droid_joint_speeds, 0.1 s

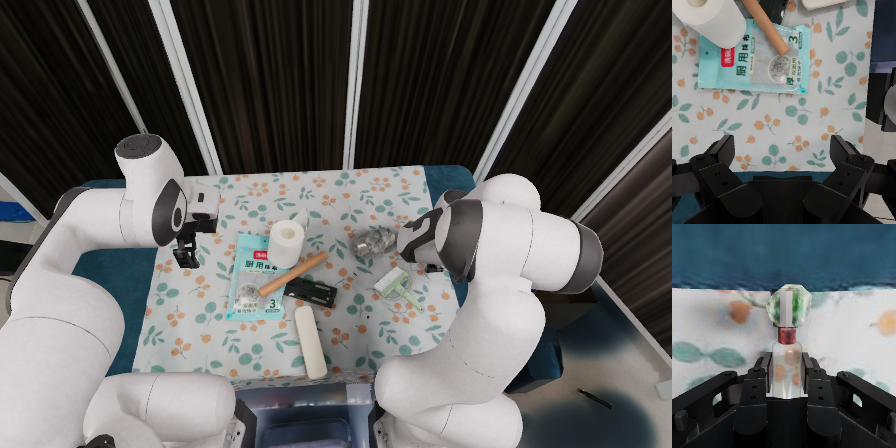R joints -22 16 8 -145 -8 161 33, 442 -351 31, -1 0 -100, -100 -9 1, 25. L joints 1 -41 0 -153 -1 113 44, 335 252 315, 2 -1 -100, -100 -3 -2, 85. Camera -121 -33 1104, 55 -3 -83, -1 -100 3

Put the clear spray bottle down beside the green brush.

[0.00, 0.00, 0.00, 0.00, 0.00, 0.00, 0.00, 0.92, 0.00, 0.00, 0.00, 0.00, 0.00, 0.00, 0.00, 0.00]
